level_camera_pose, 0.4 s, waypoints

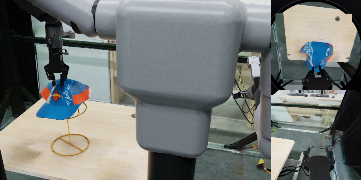R 470 601 1201, 11 57 81, 99 0 -14, 70. L -292 482 1087, -2 100 -8, 98 0 -19, 22. Camera 781, 0 43 90, 100 0 0
R617650550511557581599500486070 L427621522498600492598500481022

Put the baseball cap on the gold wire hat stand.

L427622522498600492598500482012
